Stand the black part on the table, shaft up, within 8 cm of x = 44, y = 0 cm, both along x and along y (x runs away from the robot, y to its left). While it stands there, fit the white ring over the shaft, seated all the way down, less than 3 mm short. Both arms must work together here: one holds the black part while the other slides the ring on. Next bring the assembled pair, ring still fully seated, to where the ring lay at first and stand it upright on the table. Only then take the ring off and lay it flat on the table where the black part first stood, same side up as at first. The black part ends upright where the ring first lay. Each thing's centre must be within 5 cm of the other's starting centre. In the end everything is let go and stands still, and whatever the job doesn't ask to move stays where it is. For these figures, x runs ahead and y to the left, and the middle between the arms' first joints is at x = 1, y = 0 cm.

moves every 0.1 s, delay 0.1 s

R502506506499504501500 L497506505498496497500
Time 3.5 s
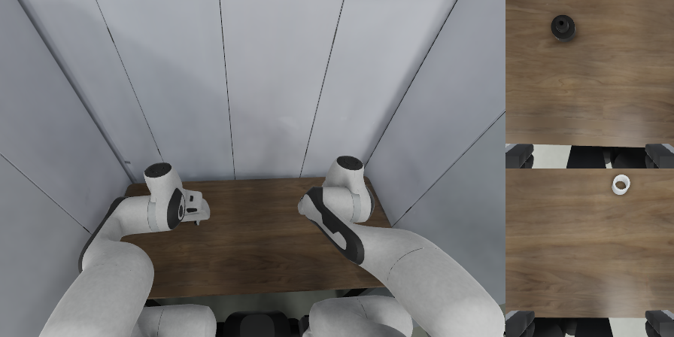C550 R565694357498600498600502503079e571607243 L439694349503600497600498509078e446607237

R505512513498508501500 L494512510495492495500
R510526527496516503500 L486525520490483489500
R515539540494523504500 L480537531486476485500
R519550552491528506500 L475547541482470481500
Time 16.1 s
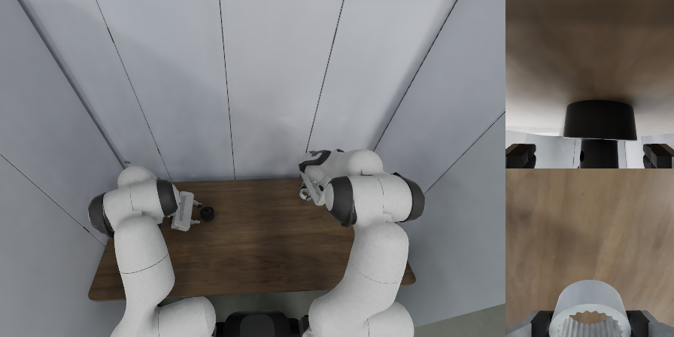C550 R566743417460591495526507404050e572620328 L438761398590543504494504600076e422639335

L522515509504498501500
L514509508504498502500
L507505507504498502500
L503503507505498502500
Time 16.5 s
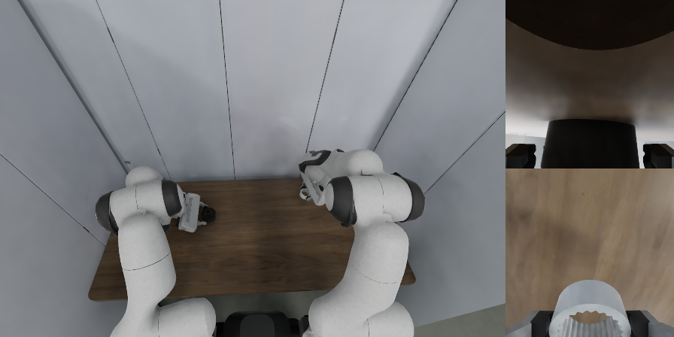C550 R566743417460591495526507404050e572620328 L444764399590543503494505600076e424641337

L501502507505498501500
L502502506504498501500
L502502506504498501500
L502502504503498501500
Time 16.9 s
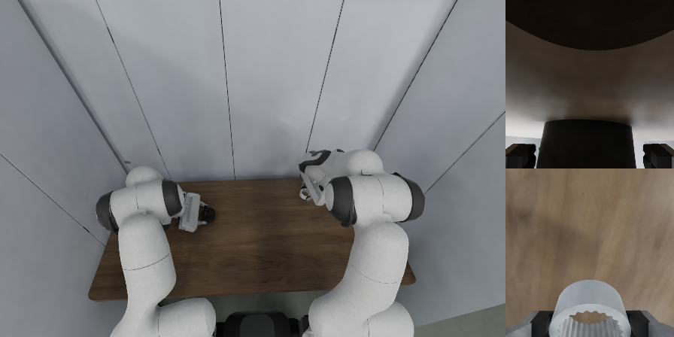C550 R566743417460591495526507404050e572620328 L443764400590544505493503600076e424641337

L502502502
L501502500
hold
hold
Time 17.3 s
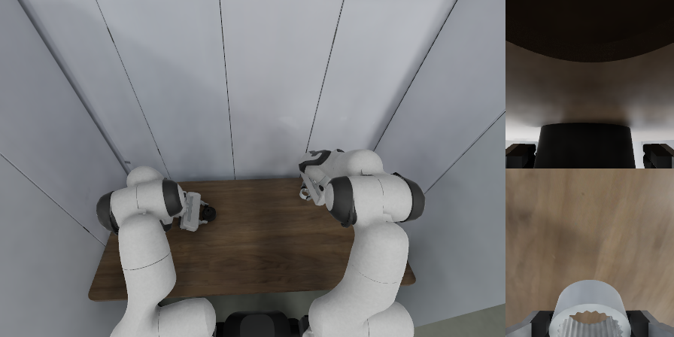C550 R566743417460591496526507404050e572620328 L444765401589545506492501600076e424641337

L500499498
L500499498
L500498498
L500498499
L500498499
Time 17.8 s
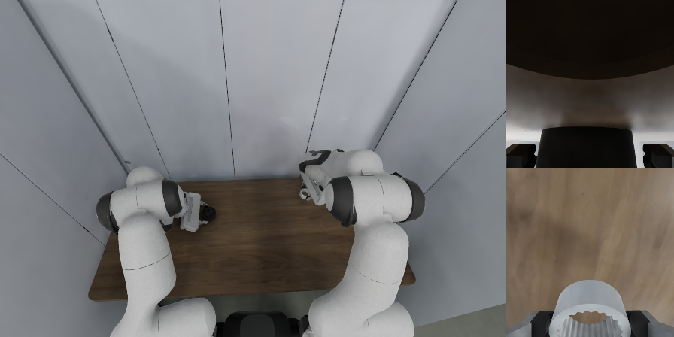C550 R566743417460591496526507404050e572620328 L444765401589544507492501600076e424641337

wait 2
L503498499
L505498499
L507497499
L508497499
L506497499
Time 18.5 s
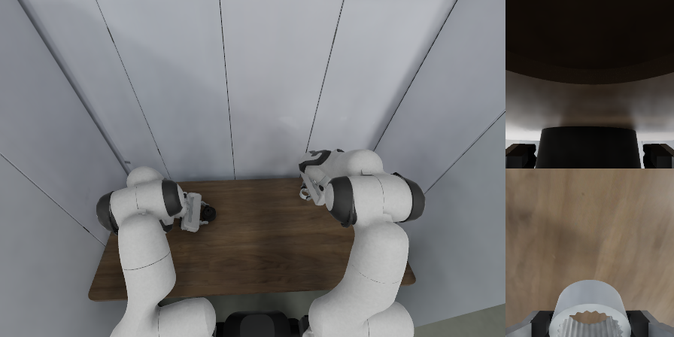C550 R566743417460591495526507404050e572620328 L445765401590544507492501600076e424641337

L503497499
L501497499
L500497500
L501498500
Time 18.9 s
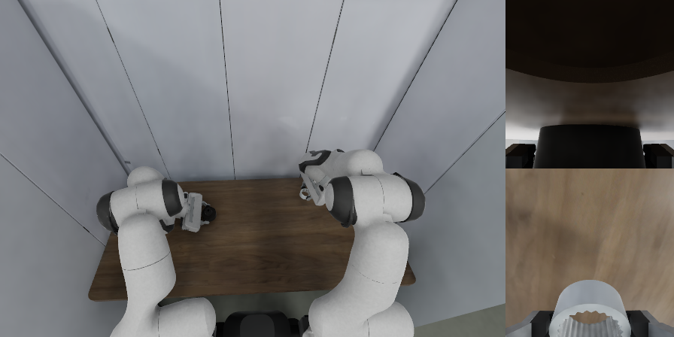C550 R566743417460591495526507404050e572620328 L446765401590544507492501600076e424641337

hold
hold
hold
hold
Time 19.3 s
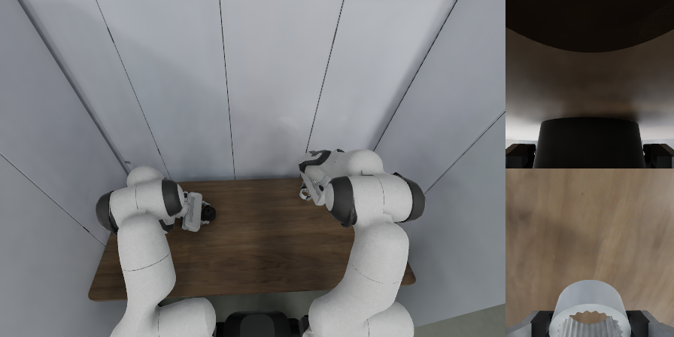C550 R566743416460591495526507404050e572620328 L446764401589544507492501600076e424640337

hold
hold
hold
L498501500500500500491
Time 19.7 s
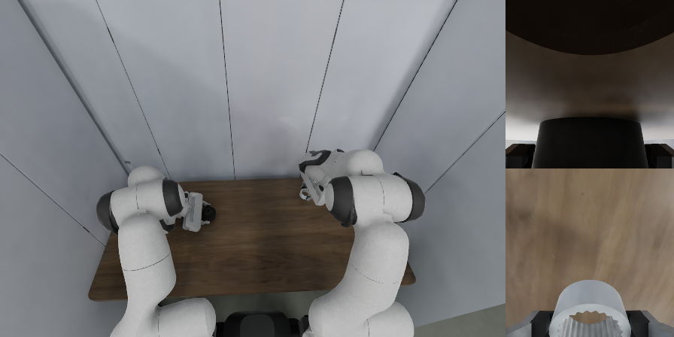C550 R566743416460591495526507404050e572620328 L447764401589544507492501600076e425640337

L498500500500500500491
L499500500500500500483
L499500500500500500483
L499500500500500500491
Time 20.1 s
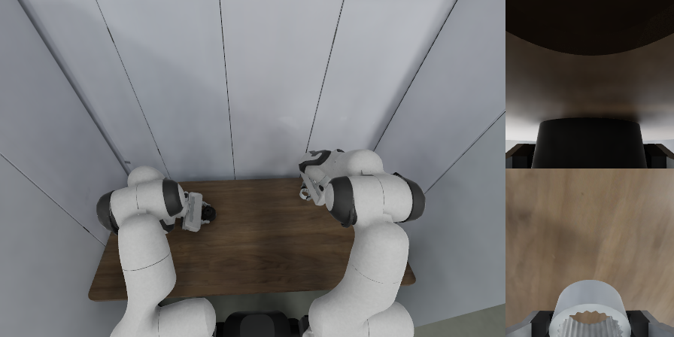C550 R565743416460591495526507404050e572620328 L447764401589544507492501600070e425640337

L499500500500500500491
R496500498 L502493499500500500491
R492499496 L504485499
R486499494 L514474497
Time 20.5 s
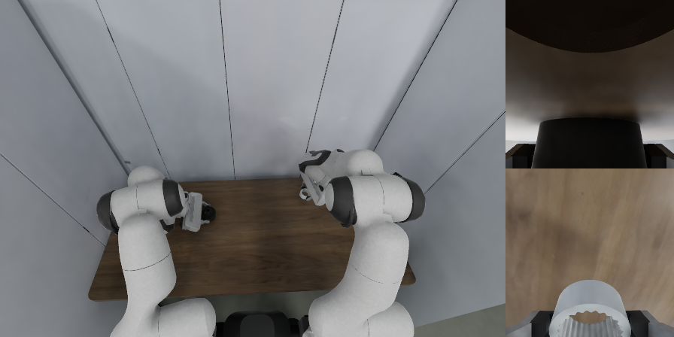C550 R565743416460591495527507404050e572620328 L446764401589545507492501600070e425639336

R481499492 L523465495
R474499490 L542467491
R470499488503501500490 L557472488
R465499486504502500490 L571482484
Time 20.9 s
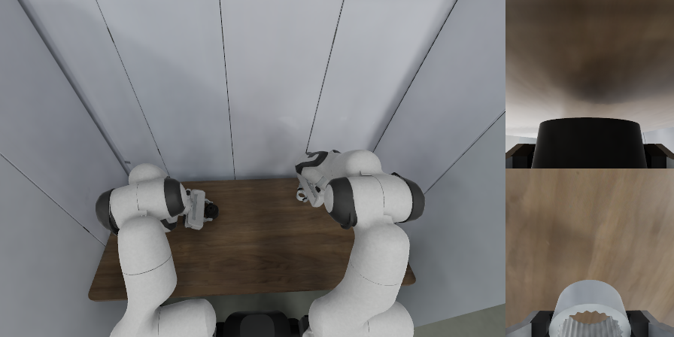C550 R559743413460591493528506404050e570619326 L455756400590544507492499600070e430634334

R462499484505502501490 L579490482
R459499482505503501490 L581494480
R457499481505503501490 L580495481498499501490
R457499481504503501490 L575495482
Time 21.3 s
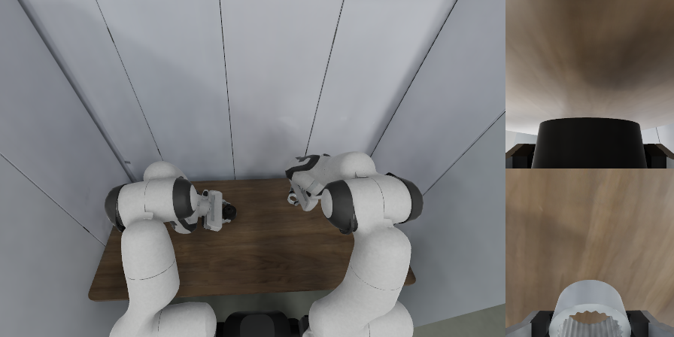C550 R547743408459591496528508404050e567616323 L479755396589544507492500600070e438629331

R457498481504503501490 L571495484
R457498481504503501490 L560500487
R457499481505503502490 L552505490501499500490
R457499481505503502490 L535512494
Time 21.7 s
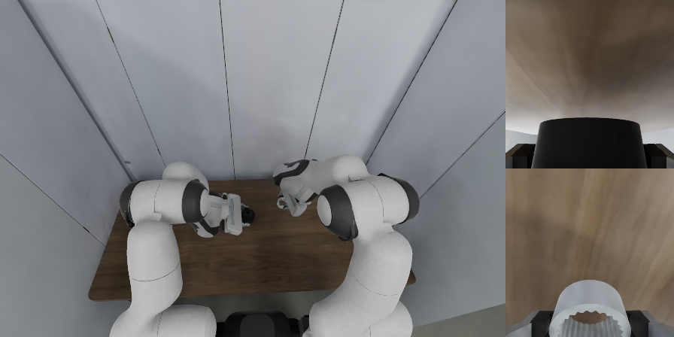C550 R533742402458591498528511405050e563614320 L500755391589545507492501600070e446628331

R458500481505503501490 L522518498
R459500482505503501490 L510520501
R459500482504503501490 L505520504
R462502483503503501490 L504516507
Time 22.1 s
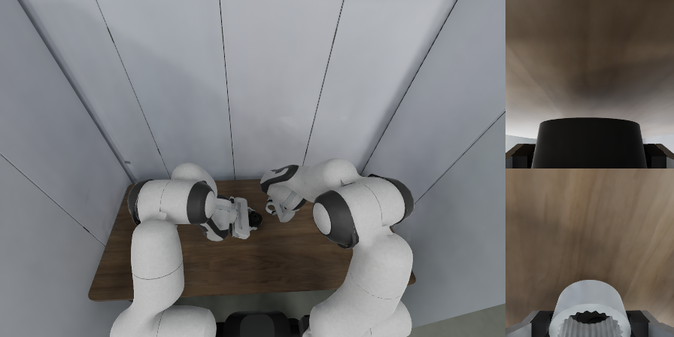C550 R519742395457590501528514405050e559613318 L504760388588546507491501600070e449630332

R464504484503503500490 L505513510
R471510488502503500490 L505510511
R476515491502503500490 L505509511
R485520495502503500490 L505508511
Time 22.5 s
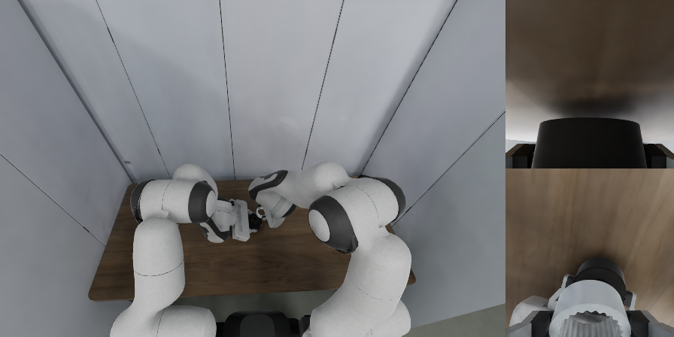C550 R509743390457590502528515405050e556613317 L504762388588546507491501600070e449632334

R490524499501503500490 L504507511
R495525502 L504507511
R497524505 L504507510
R498518507 L504506510
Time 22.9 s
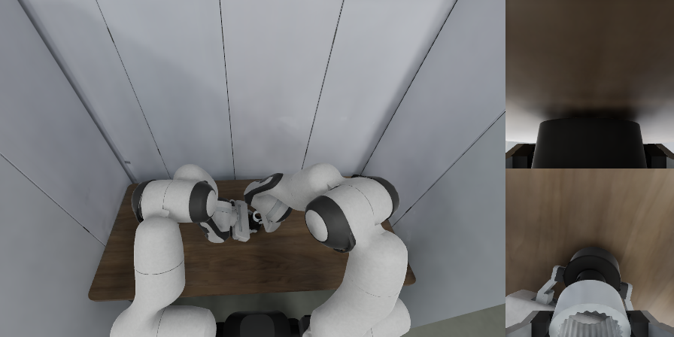C550 R507747387457590502526514405050e555614318 L504764388588546507491501600070e449633335

R497513509 L504504510
R496510510503502501490 L504504510
R496508510503502501490 L504504510
R496508510502501501490 L504504508
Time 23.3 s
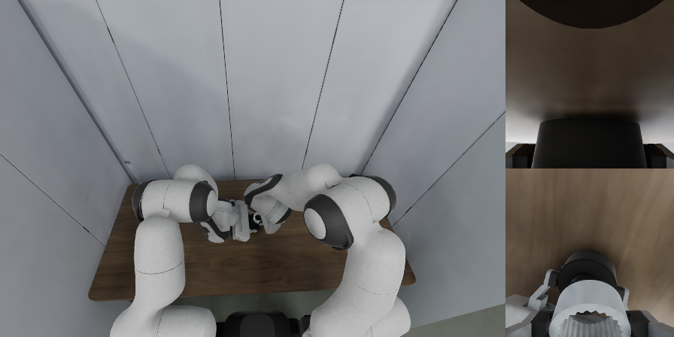C550 R507749387457590503526515405050e554616320 L504764389588546508491501600070e448634335

R497508508 L503504506
R498507506 L502503503
R499505504 L501503500
R499502502 L500503499
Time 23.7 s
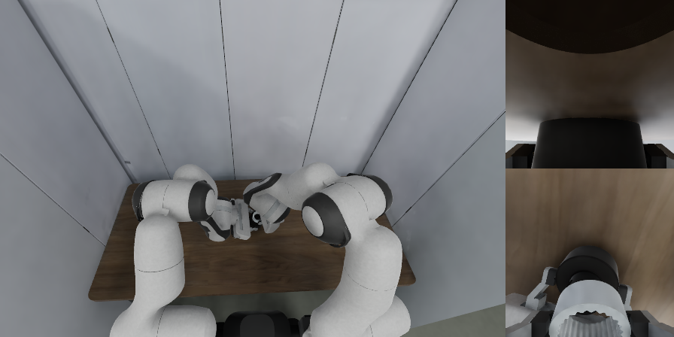C550 R507751389457590504525516405050e554617322 L505764391589544508490500600070e448635336

L500503498
R500497499 L500503498
R501497499 L500503498
R501497498 L500503498
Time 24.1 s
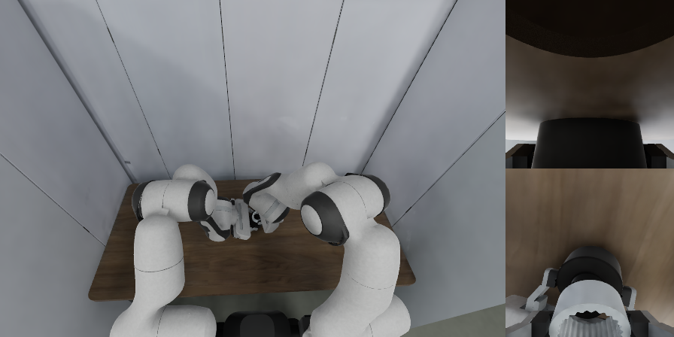C550 R506751390457590504525516405050e554618323 L505764391589544509490500600070e447635336

R502497498 L500503498
R502497499 L500503498
R502497499 L500503498
R501497498 L500503498
R501497498 L500503498
R501498498 L500503498
R501498497 L500503498
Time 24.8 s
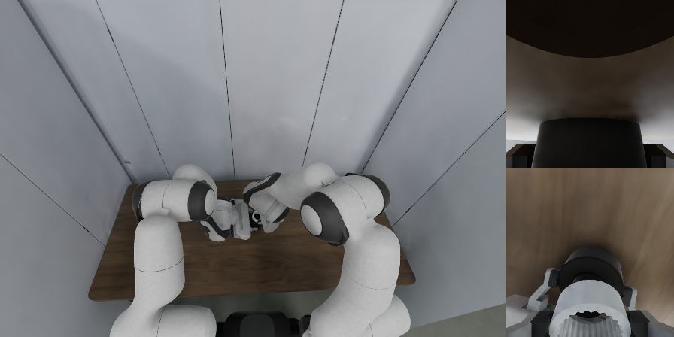C550 R506751390457590504525517405050e553618322 L505764391589544509490500600070e447635336

R501499497 L500503498
R501500497 L500503498
R501500497 L500503498
R501500498 L500503498
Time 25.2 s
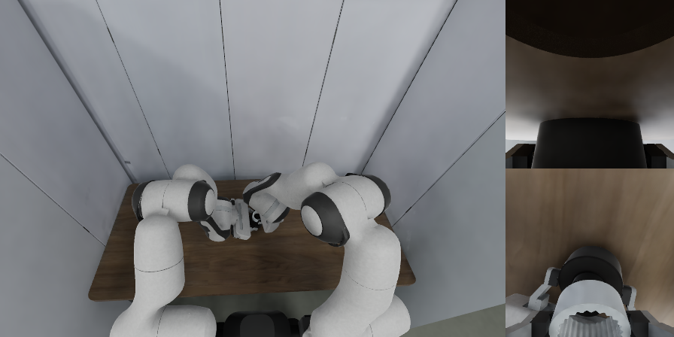C550 R507751390457590504525516405050e553617322 L505764391589544509490500600070e447635336

L500503498
L500503498
L500503498
L500503498
R497499499500501501490 L500503498
R494499497 L500503498
R494501498 L500503498
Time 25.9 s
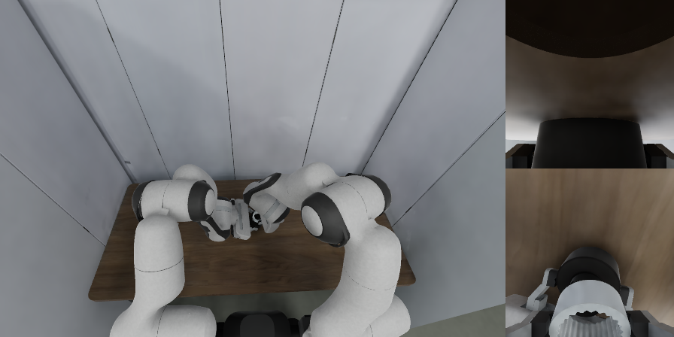C550 R507751389457590504525516405050e553617322 L505764391589544509490500600070e447635336

R494503499 L500503498
R495506502 L500503498
R495508504 L500503498
R495510505 L500503498
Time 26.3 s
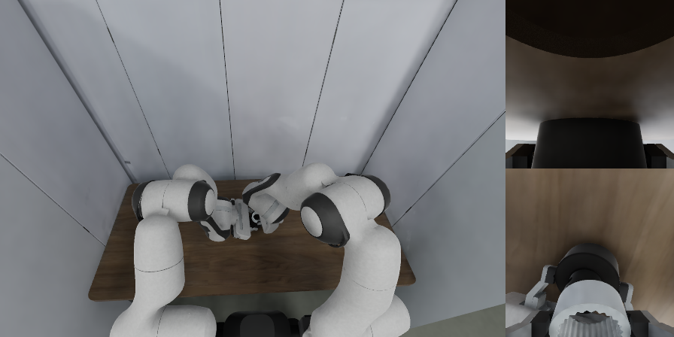C550 R506751389457590504525516404050e553617322 L505764391589544509490500600070e447635336

R495512507 L500503498
R494513507 L500503498
R494514508 L500503498
R494514509500501500490 L500503498
R494514510499501499490 L500503498
R494515510497501498490 L500503498
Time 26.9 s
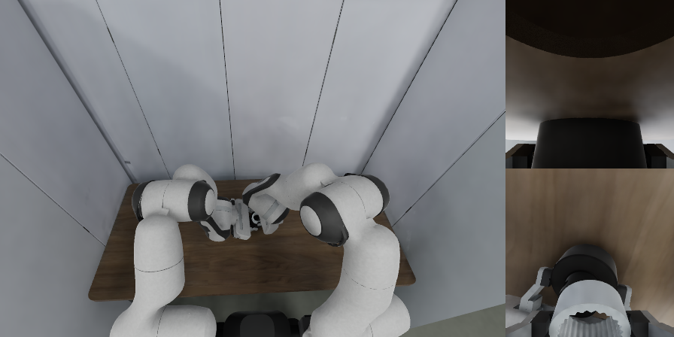C550 R506752388457590503524515404050e553618323 L505764391589544509490500600070e447635336

R495515509496500497490 L500503498
R495516509494499497490 L500503498
R495515509493499497490 L500503498
R496517508493499497490 L500503498
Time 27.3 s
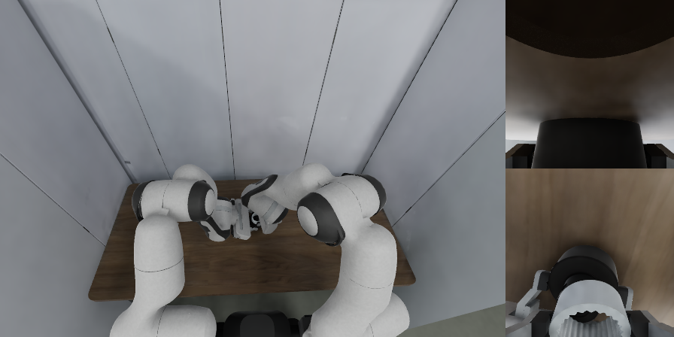C550 R505753389459591500524510403050e551618323 L505764391589544509490500600070e447635336

R496519507492499496490 L500503498
R496521506492499496490 L500503498
R496523506492499496490 L500503498
R497523506494499497490 L500503498
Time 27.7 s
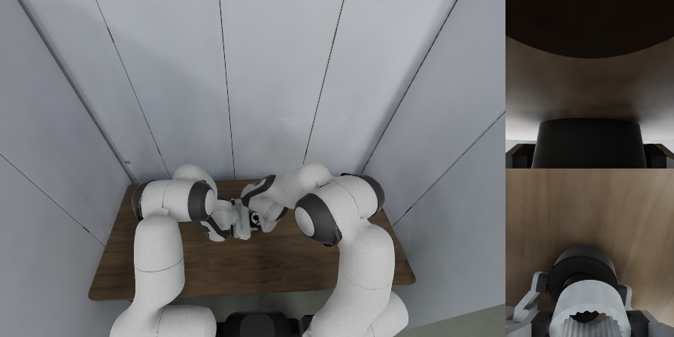C550 R505753389462592494524504403050e550619323 L505764391589544509490500600070e447635336

R497523506496499498490 L500503498
R497523506497498498490 L500503498
R497523506498498498490 L500503498
R497523506498498499490 L500503498
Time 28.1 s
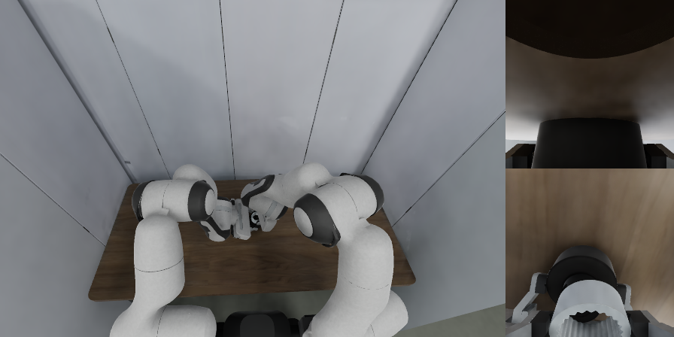C550 R505753389462592493523502403050e550619323 L505764391589544509490500600070e447635336

R497523505498498499490 L500503498
R497523505498498499490 L500503498
R497523505498498499490 L500503498
R497523505498498499490 L500503498
R497523505498498499490 L500503498
R497523505498498499490 L500503498
R497523505498498499490 L500503498
R497523505498498499490 L500503498
R500500500500500500490 L500503498
L500503498
L500503498
L500503498
R500497500503500501490 L500503498
R500495500505499502490 L500503498
R499495502511499504490 L500503498
R499498504515498506490 L500503498
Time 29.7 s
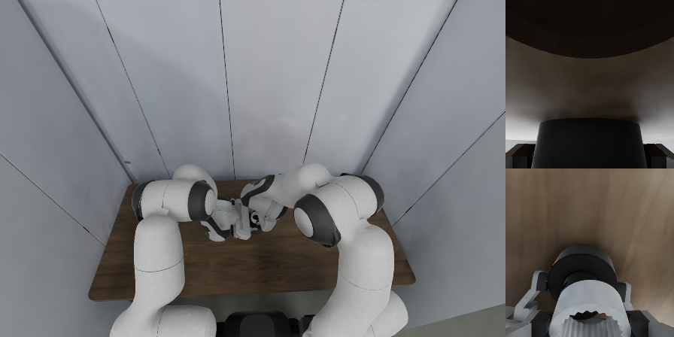C550 R504752389461592496523505403050e550618322 L505764391589544509490500600070e447635336

R501500503513498505490 L500503498
R504502502508498502490 L500503498
R504502503504498501490 L500503498
R503502504503499500490 L500503498
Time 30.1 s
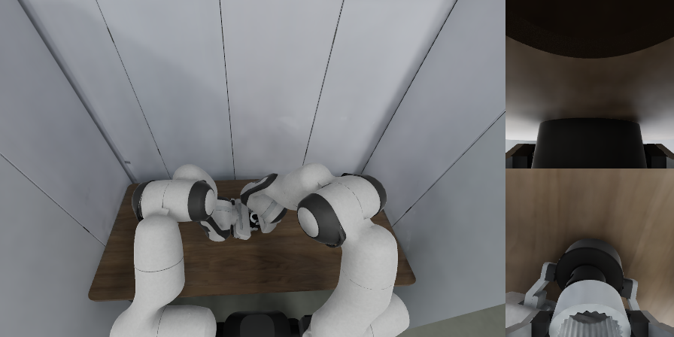C550 R504751389457590503524514404050e552618322 L505764391589544509490500600070e447635336

R502502503 L500503498
R501502503 L500503498
R501502502 L500503498
R501502502 L500503498
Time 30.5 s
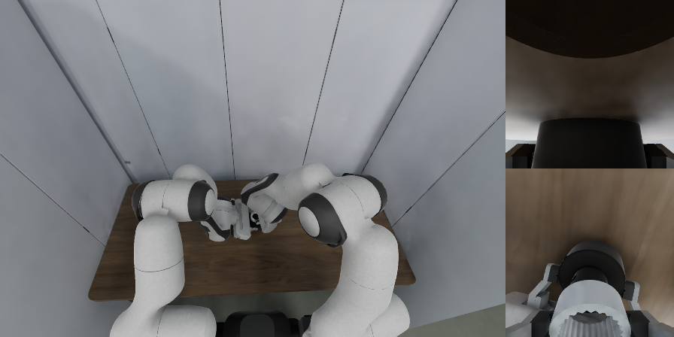C550 R505751390457590505524516404050e552618322 L505764391589544509490500600070e447635336

R501503501 L500503498
R500503501 L500503498
R499503500 L500503498
R499503500 L500503498
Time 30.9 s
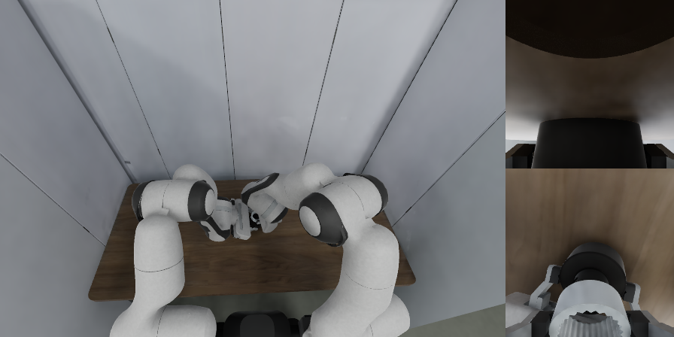C550 R505751390457590505524517404050e552618323 L505764391589544509490500600070e447635336

R499502501 L500503498
R499501501 L500503498
L500503498
R499500502 L500503498
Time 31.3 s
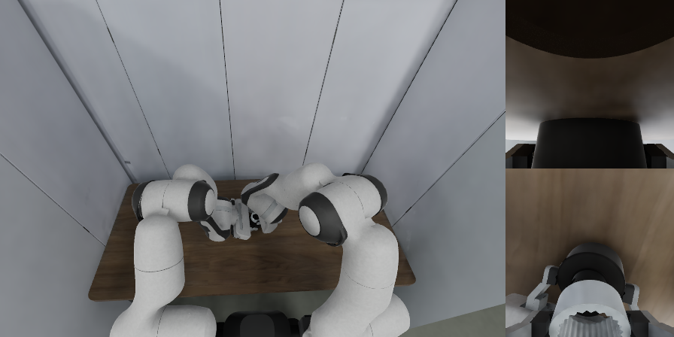C550 R505752390457590505524517404050e552618323 L505764391589544509490500600070e447635336

R499500502 L500503498
R499502503 L500503498
R499504503 L500503498
R498505505 L500503498
R497505506 L500503498
R496505508 L500503498
R496504509 L500503498
R497504508 L500503498
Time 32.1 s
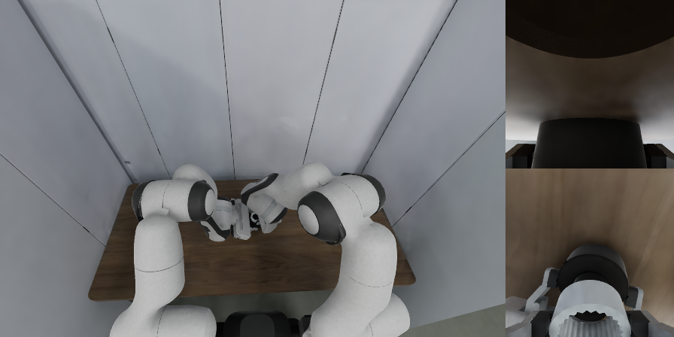C550 R504753391457590505524516404050e552619324 L505764391589544509490500600070e447635336

R497505507 L500503498
R498505505 L500503498
R498506505 L500503498
R498506505499499500490 L500503498
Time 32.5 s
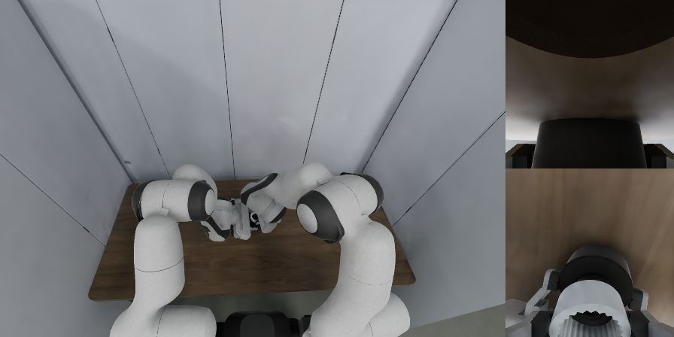C550 R504754391457590505524516404050e552620325 L505764391589544509490500600070e447635336

R498506504497499499490 L500503498
R499506504496499498490 L500503498
R499506503494499497490 L500503498
R498506503493499497490 L500503497
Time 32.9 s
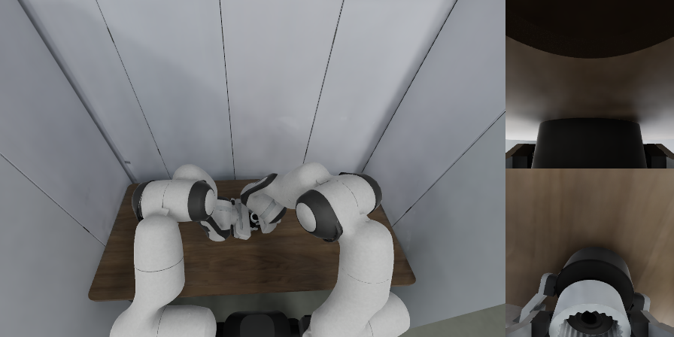C550 R504756391458591503524514404050e551621326 L505764391589544509490500600070e447635336

R498507503492500497490 L500503497
R499508502491500496490 L500503497
R499508502491500496490 L500503497
R499508502491500496490 L500503497
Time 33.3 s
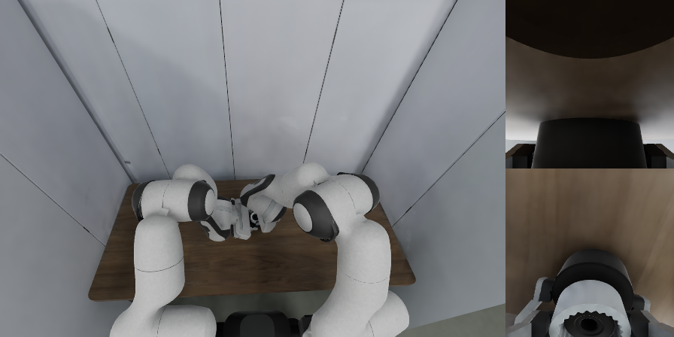C550 R504757392460592497525508403050e550622327 L505764392589544509490500600070e447635336

R499508501492500496490 L500503497
R499505501493499497490 L500503497
R499503501495499497490 L500503497
R499503501496499498490 L500503497
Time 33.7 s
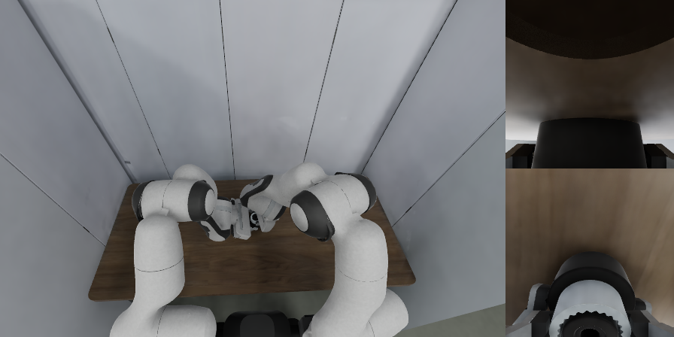C550 R504759392462592493525503403050e549623327 L505764392589544509490500600070e447635336

R499503501497500498490 L500503497
R499503501497500498490 L500503497
R499503501497500498490 L500503497
R499503501 L500503497
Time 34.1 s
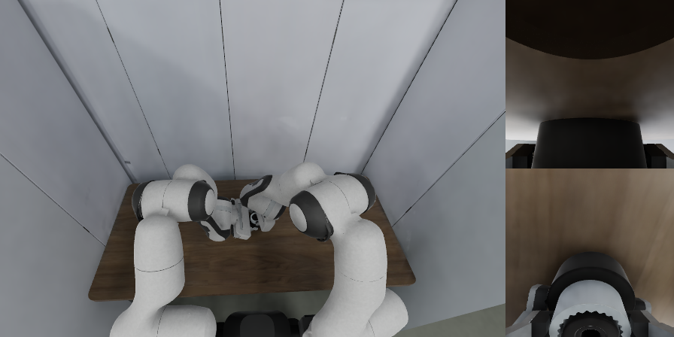C550 R504759392463592491525501403050e548623327 L505764392589544509490500600070e447636336

R499502501 L500503497
R499502501 L500503497
R499502501 L500503497
R499502501 L500503497
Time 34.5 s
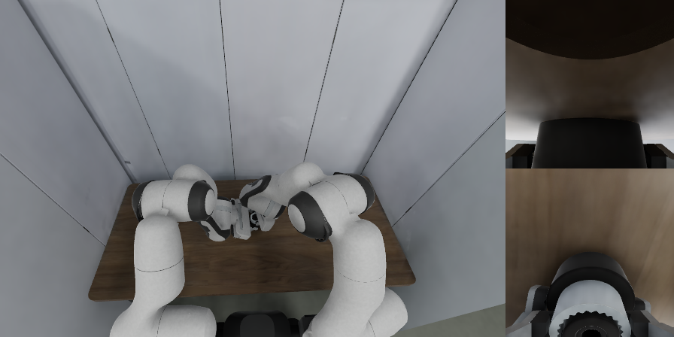C550 R504759392464593490525500403050e548623327 L505764392589544509490500600070e447636336

R499502501 L500503497
R499502501 L500503497
R499502501 L500503497
R499497501500500500529 L500503497
R499492502500500500529 L500503497
R501485502500500500523 L500503497
R504478501 L500503497
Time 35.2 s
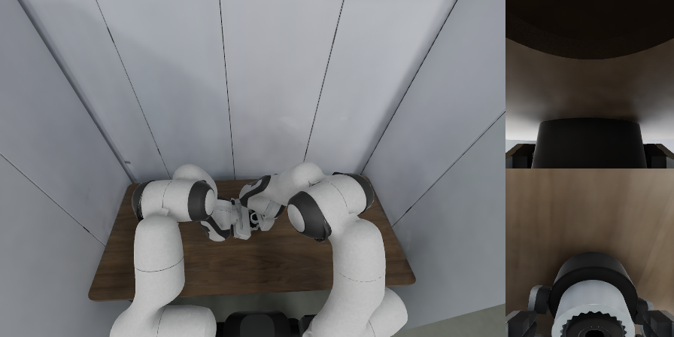C550 R504759393464593490525499403080e548623327 L505764392589544509490500600070e447636336

R513464501 L501495497
R521451500 L503486498
R532438502501500502500 L511473501500499501490
R541430502501500503500 L519460504
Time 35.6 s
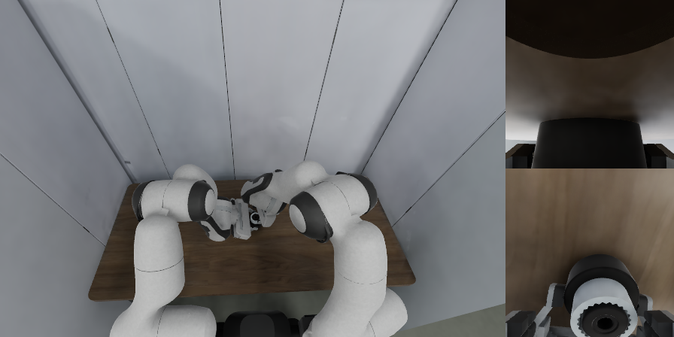C550 R507752396464593490525499403077e550620325 L506764392589544509490500600070e448635336

R555440503500500504500 L537456511500497501490
R566453504499500504500 L552456517499496501490
R575470505499500504500 L565465520498496501490
R577483507500499504500 L573475522497496501490
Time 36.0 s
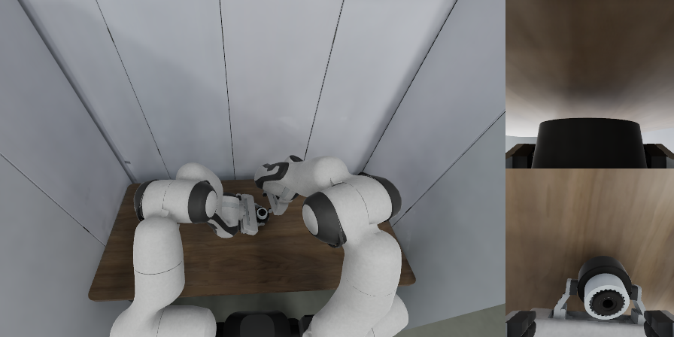C550 R523738402462592490523499403077e557615320 L518756396589544512488498599070e452634334

R576490510500498504500 L575483524497496501490
R572491513500497505500 L575489527497496500490
R569492518501497505500 L574493529497495500490
R568494521501497506500 L574495531498495499490
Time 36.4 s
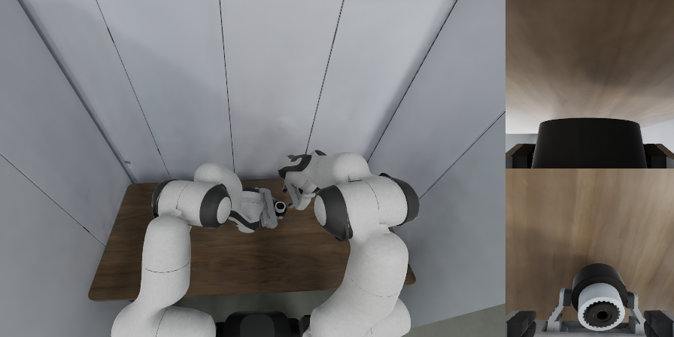C550 R547737407460591489523498403077e564615321 L540753402588546514486498599070e462637335

R568496523501497506500 L575495533498495499490
R569497523500497506500 L577494534498495499490
R568497524500497505500 L577492534498495499490
R567497525500497505500 L578491534498495498490
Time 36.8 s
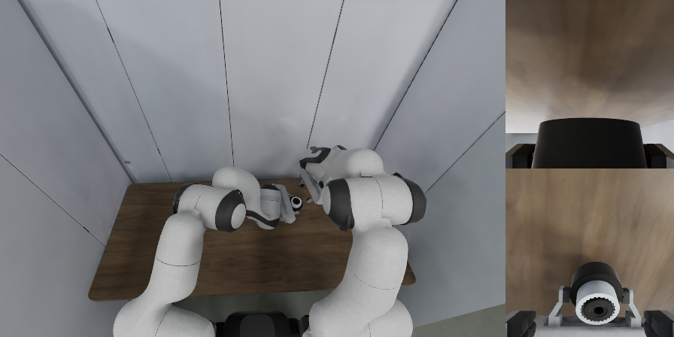C550 R569737414457590488523498403077e571619326 L560754410587546517482499598070e472647338

R560499524501497506500 L572493532499496498490
R553502522501497506500 L566496530
R537509517501497506500 L550502525
R524514512501497506500 L537507520
